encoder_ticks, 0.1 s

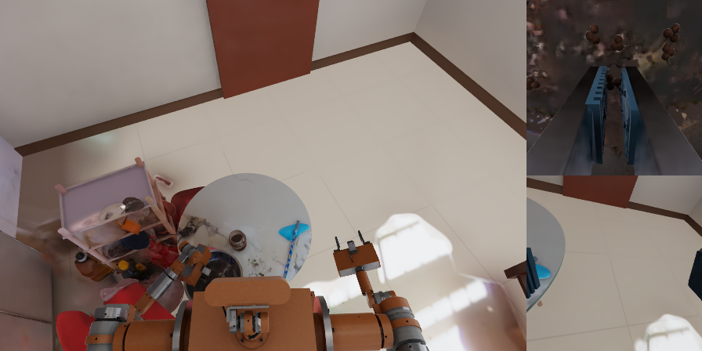R joints 70 -69 -85 -119 14 29 -9, 391 -382 258, 94 2 -35, 13 -95 29, 88. L joints -92 -80 129 -102 -18 99 73, 320 263 31, -12 -9 -99, -90 42 7, 8. Camera -81 -42 1470, 55 1 -83, -3 -100 -2
2843,1260,1085,698,2202,2383,1942,88,1003,1138,3519,882,1845,3173,2879,8

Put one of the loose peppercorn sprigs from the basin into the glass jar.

2843,1260,1085,698,2202,2383,1942,88,957,1101,3542,891,1860,3209,2852,2
